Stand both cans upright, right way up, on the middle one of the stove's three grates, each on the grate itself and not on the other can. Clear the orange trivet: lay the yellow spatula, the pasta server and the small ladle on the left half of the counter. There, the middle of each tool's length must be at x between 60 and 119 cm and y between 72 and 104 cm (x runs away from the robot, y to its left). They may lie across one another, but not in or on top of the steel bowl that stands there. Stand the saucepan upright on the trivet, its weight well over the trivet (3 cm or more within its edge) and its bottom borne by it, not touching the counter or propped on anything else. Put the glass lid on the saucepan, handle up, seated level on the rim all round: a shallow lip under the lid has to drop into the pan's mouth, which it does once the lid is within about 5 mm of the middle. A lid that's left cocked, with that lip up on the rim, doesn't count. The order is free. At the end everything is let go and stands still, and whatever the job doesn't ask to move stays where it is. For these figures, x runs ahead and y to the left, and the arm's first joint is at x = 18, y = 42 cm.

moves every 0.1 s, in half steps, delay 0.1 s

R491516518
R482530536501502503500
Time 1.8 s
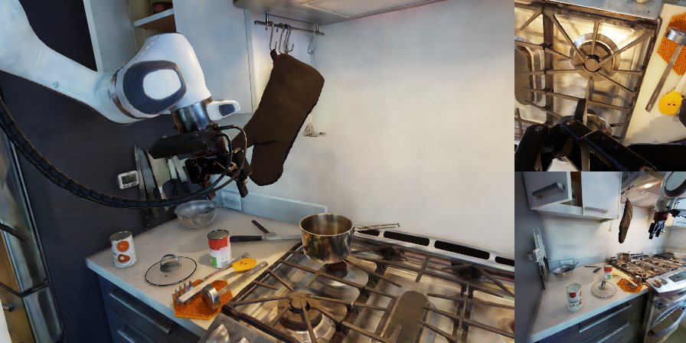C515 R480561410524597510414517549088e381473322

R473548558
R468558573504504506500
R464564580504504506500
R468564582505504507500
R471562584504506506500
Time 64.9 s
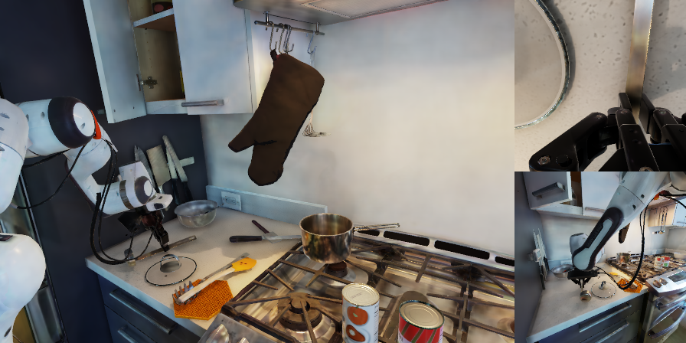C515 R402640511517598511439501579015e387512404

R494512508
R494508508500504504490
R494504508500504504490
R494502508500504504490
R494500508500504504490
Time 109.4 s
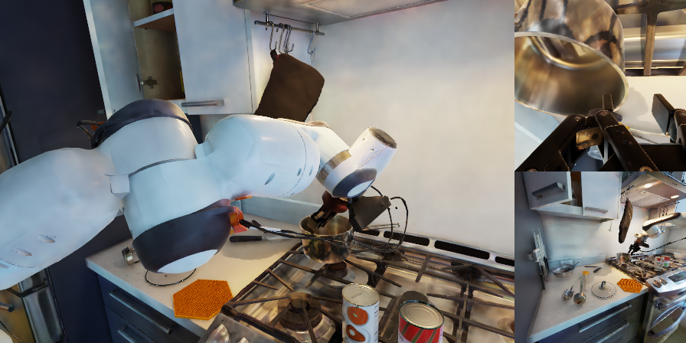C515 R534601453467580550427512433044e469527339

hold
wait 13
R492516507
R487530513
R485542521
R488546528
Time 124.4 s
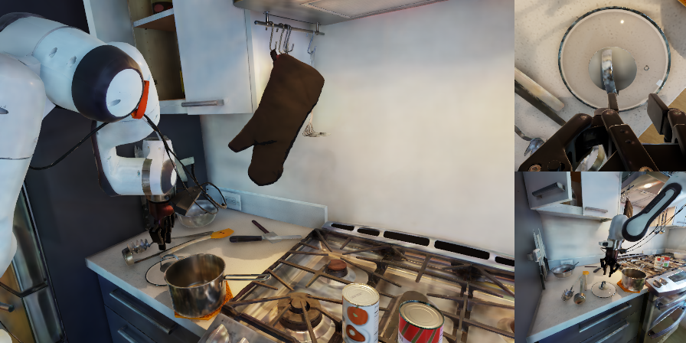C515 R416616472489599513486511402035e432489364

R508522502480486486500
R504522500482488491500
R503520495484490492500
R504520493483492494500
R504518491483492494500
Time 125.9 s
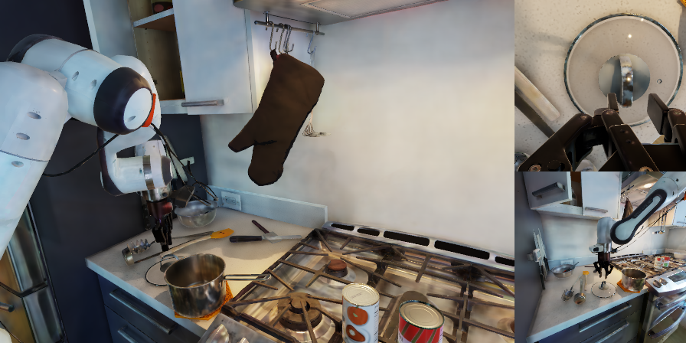C515 R416621476501600501501501400035e431495375

R500498496
hold
hold
hold
hold
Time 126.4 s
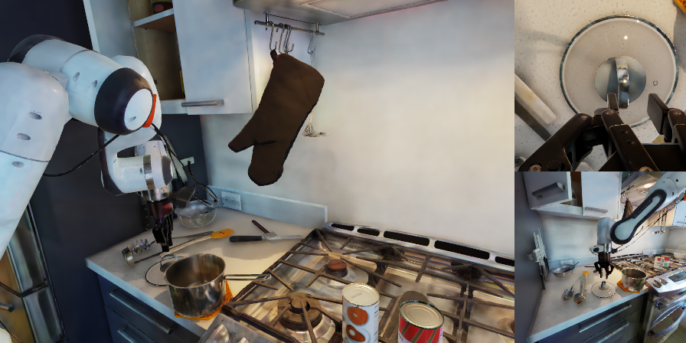C515 R416621476501600500501500400035e431495375

R500514500502494501500
R501528503502490501500
R503538504502490501500
R504538504503490499500
R504538509503492499500
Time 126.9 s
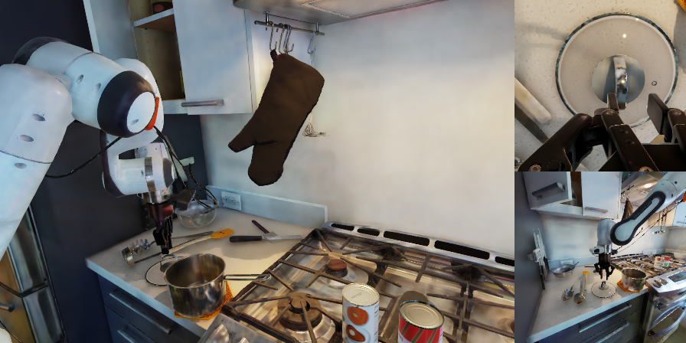C515 R416624475499600498504498400035e432496376

R502532514504494497500
R501530516505496498500
R500528518506496496500
R500528518506496496500
R500528518506496496500
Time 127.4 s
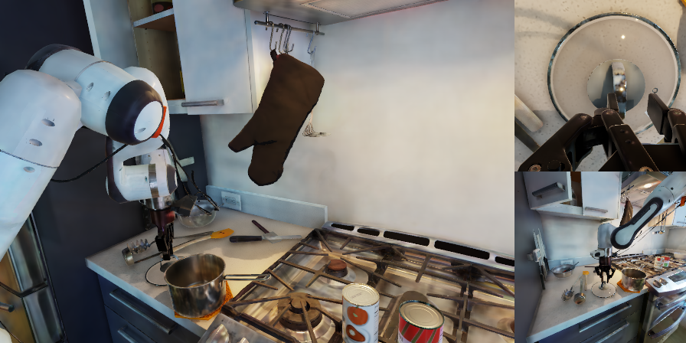C515 R416629474498600497505497400035e434499377

R500522518506498496500
R500518518506498496500
R501512516507498495500
R501510516509498496500
R501508516509500496500
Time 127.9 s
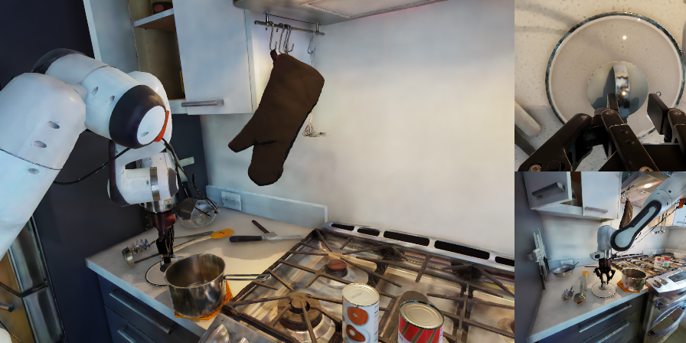C515 R416631474498600497506497400035e435500379

R502508514506500496500
R500506509
R497504505
R498502504
hold
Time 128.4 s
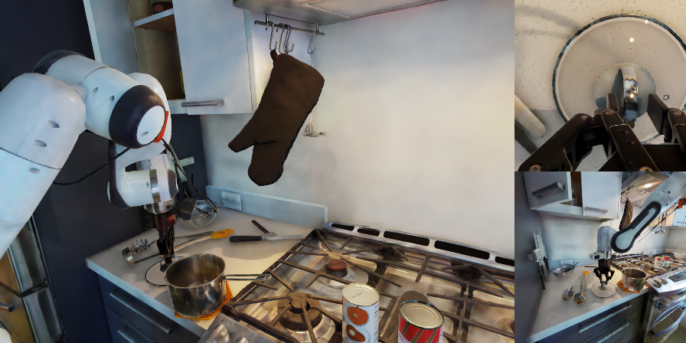C515 R416632476500600500507500400035e434501379

hold
hold
hold
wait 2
R500498500500500500465
R500498500500500500465
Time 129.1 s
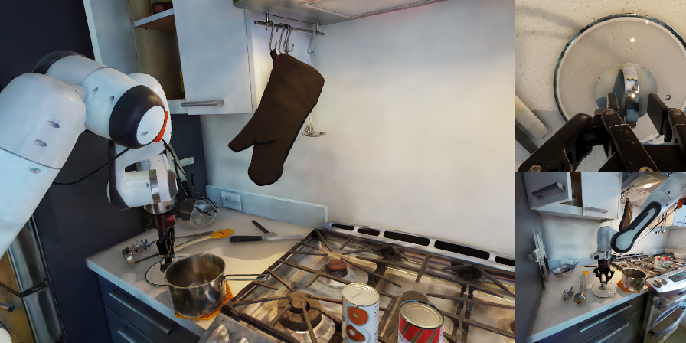C515 R416632476500600500506500400033e434501380

R500498500500500500468
R500498500500500500478
R501498498500500500487
R501500498500500500487
R501500498500500500487
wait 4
R501474498
R501450498
R501408498
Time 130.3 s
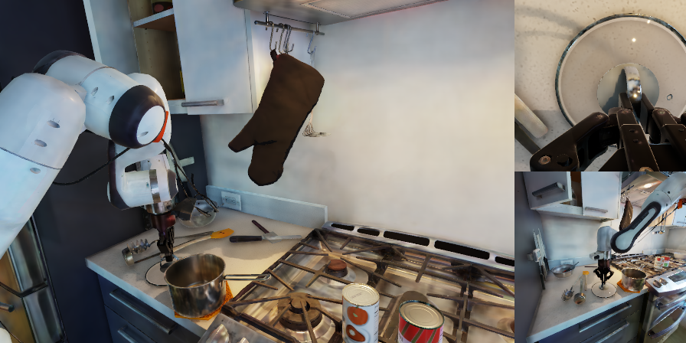C515 R416631477499600500506500400013e434499378

R501370494
R504342488
R506326483496496496490
R533344465496508496490
R561366450494520495490e419416426
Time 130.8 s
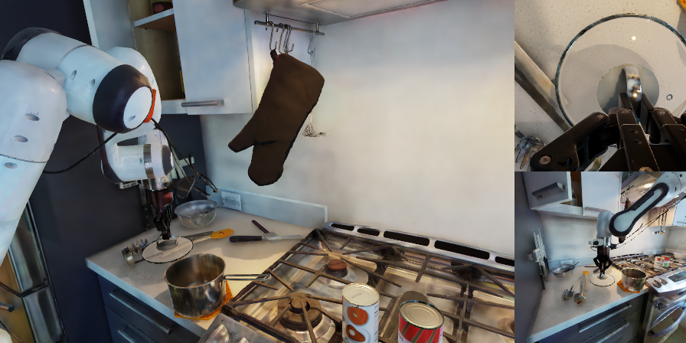C515 R416610479498600502503502400013e431492371

R571414426494528495490e416424427
R567452406493530496490
R552478396495530497490
R541494391495530497490
R536498393498530495490
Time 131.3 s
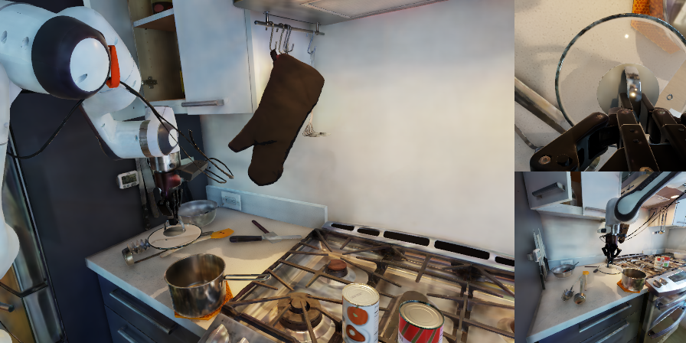C515 R428597468497600500483500401013e420481360

R536500393499530493490
R531500420498520490490
R539502419496522485490
R539502417497524483490
R542502411500528487490
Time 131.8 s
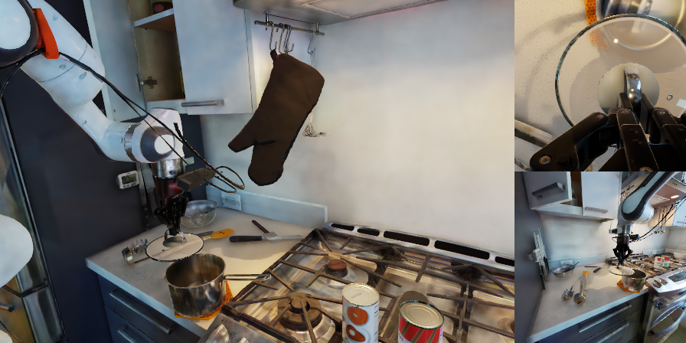C515 R432599450493600500462497407013e399474354

R540496433501518485490e372502496
R538492438502516487490e398506489
R526490448503516490490
R520492452504516496490
R515494456504514496490
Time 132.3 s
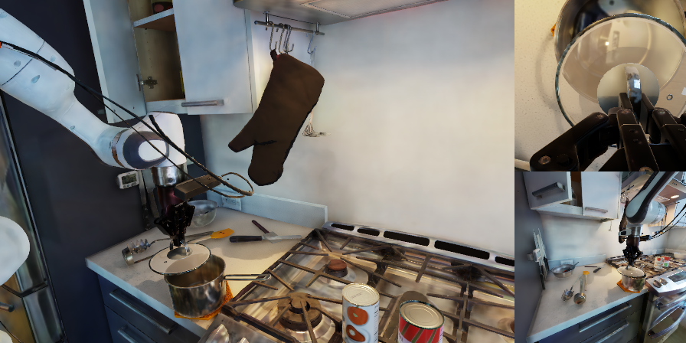C515 R439600438498600498449498414013e382474354

R512494463504510496490
R507492472504508497490
R504492478504504497490
R502492483504504497490
R501492485
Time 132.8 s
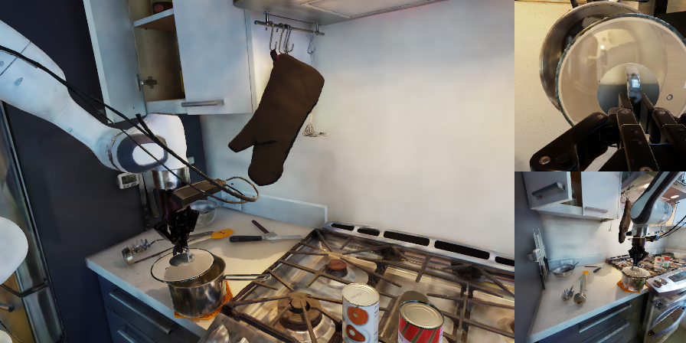C515 R442600431499600498441498419013e376475353

R500492487504502497490
R500492487504502500490
R497492492e479502489
R496492496
R493492501
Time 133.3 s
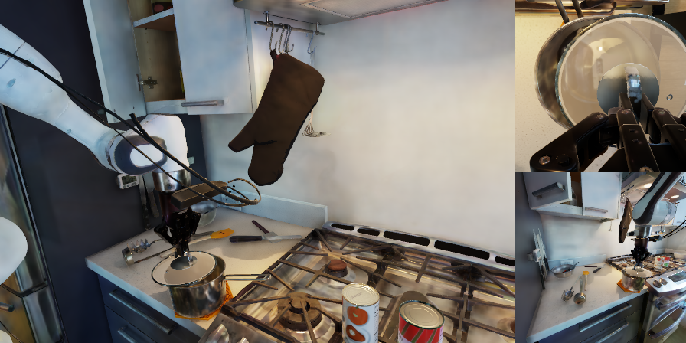C515 R443601427500600498438498422013e374475352

R491492504
R490492506
R492492507
R493492505
R497494501
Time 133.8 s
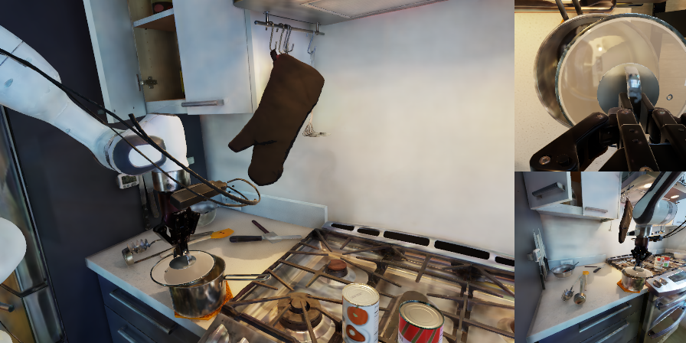C515 R443600428499600500439499421013e374475352

hold
hold
hold
hold
hold
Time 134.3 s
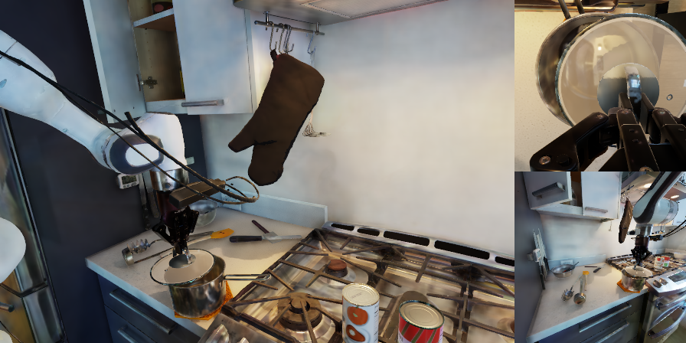C515 R443599428500600500440500420013e373475352

hold
R511508514
R521516526
R522516527
R528518534
R529516539
R529514541
R522510540
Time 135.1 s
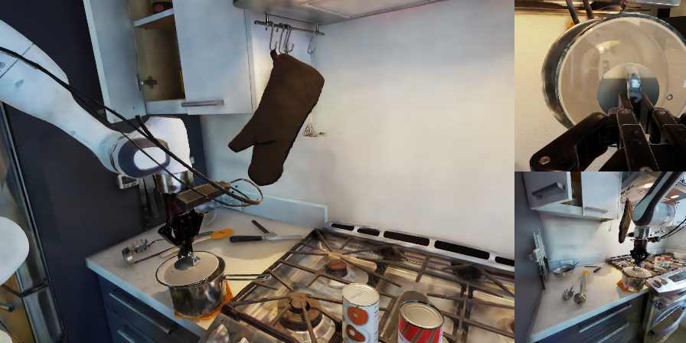C515 R446602430501600499441500419013e379475353

R516506535
R511504528
R508502524
R507502521
R508500520
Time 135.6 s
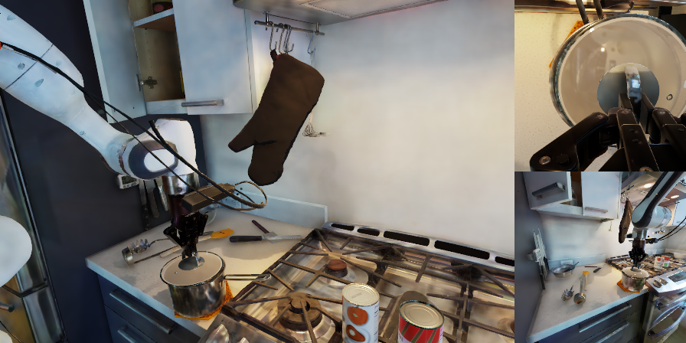C515 R447604432499600500441499419013e385474354

R508500520
R509498518
R509498518
R507500517
R504504511
